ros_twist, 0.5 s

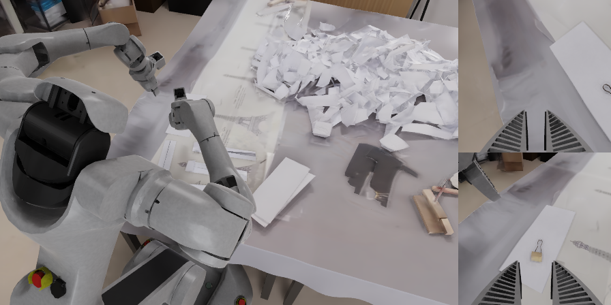R 515 245 114, 51 48 -71, 69 -72 0, 44. L 576 438 125, 39 25 -88, -18 -92 -34, 25. Camera -163 -361 985, 55 32 -77, 50 -87 0

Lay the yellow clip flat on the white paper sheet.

right_twist: {linear: {x: 0.001, y: -0.001, z: 0.000}, angular: {x: 0.00, y: -0.01, z: 0.00}}
right_gripper: {position: 0.046}
left_twist: {linear: {x: 0.000, y: 0.000, z: 0.000}, angular: {x: 0.00, y: 0.00, z: 0.00}}
left_gripper: {position: 0.026}
